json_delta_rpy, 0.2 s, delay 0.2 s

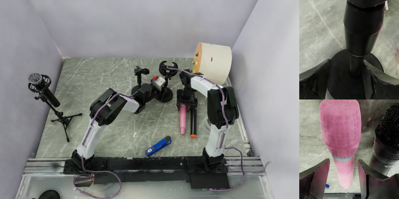R 314 -216 34, 2 1 -100, -12 -99 -1, 50. L 444 -102 50, 68 -70 -19, -72 -70 0, 52. Camera -183 7 961, 52 -2 -86, -1 -100 2

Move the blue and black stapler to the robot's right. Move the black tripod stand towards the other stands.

{"right": {"position": {"x": -0.4, "y": -0.4, "z": -0.4}, "rotation": {"roll": -0.1, "pitch": 0.3, "yaw": 0.1}, "grip": 0.59}, "left": {"position": {"x": 0.0, "y": 0.0, "z": -0.3}, "grip": 0.61}}
